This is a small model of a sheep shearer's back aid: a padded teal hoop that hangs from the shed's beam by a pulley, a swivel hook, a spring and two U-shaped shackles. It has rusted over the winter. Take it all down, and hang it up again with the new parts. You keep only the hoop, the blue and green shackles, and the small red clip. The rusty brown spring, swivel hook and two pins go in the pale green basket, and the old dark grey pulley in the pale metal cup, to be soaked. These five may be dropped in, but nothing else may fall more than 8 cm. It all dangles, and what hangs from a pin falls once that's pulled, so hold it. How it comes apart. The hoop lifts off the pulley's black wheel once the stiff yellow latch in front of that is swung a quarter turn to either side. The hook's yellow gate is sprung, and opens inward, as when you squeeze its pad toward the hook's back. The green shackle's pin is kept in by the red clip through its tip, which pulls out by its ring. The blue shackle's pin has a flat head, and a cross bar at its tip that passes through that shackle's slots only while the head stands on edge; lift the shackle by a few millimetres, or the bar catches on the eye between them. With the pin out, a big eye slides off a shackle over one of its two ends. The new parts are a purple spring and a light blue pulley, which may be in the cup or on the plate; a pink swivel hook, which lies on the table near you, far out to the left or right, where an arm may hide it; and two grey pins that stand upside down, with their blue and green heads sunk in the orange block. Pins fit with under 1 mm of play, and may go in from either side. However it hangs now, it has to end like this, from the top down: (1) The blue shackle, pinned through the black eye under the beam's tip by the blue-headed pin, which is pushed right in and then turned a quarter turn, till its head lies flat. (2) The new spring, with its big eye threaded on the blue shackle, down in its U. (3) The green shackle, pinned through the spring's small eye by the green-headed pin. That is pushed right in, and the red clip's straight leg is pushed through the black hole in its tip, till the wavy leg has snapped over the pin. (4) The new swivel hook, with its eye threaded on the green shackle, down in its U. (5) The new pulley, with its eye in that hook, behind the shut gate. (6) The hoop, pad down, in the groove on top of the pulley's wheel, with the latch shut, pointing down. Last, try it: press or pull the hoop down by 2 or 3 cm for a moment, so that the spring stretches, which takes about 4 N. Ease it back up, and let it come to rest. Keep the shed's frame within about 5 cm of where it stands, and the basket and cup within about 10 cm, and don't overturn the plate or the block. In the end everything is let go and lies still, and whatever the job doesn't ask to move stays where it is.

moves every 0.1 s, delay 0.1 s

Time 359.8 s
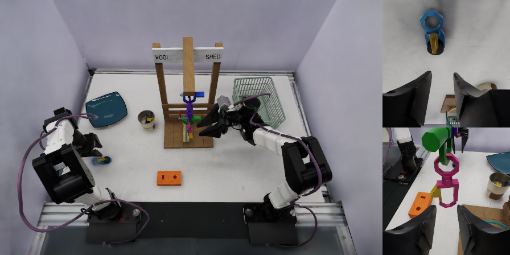C559 R509687359401501483483500599029 L404725350500600503481497598031

L501500490495497499500
L501500490495497499500
L501500491496498499500
L501500493497499500500
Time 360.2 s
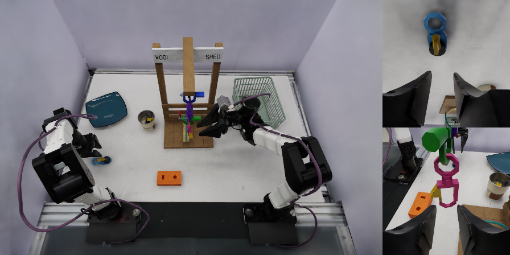C559 R509687359401501483483500599029 L404725349500600500479500598031

L501499496
hold
hold
hold
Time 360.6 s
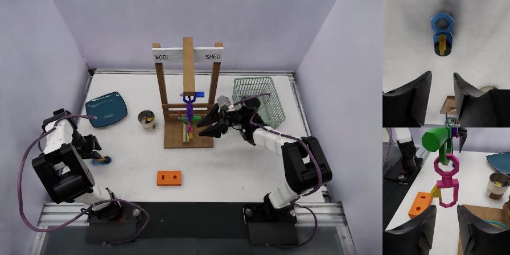C559 R509687359401501483483500599029 L404726348500600498478502597031

hold
hold
R499501500500500499528 L499500501
R499501500500500499528
R496501500500500499521 L497501500
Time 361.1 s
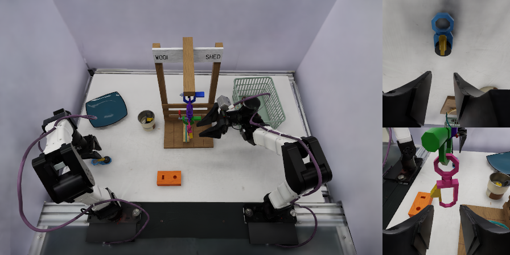C559 R509687359401501483483501599056 L404726348500600498478502597031

R493501498 L496502500
R488500496 L496505499
R484499496501500499500 L495508499
R481499495 L496512499
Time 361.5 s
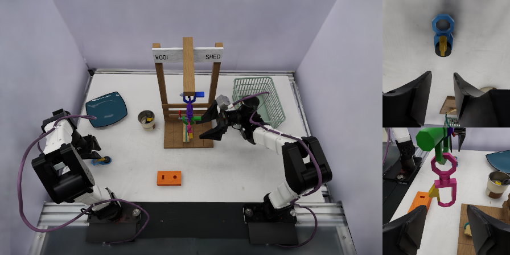C559 R507687360401502484484501599057 L404726347500600498477502597031

R480500494 L496517500
R483501495502500499500 L498522498
R485501496 L500527496
R488500497 L501527496
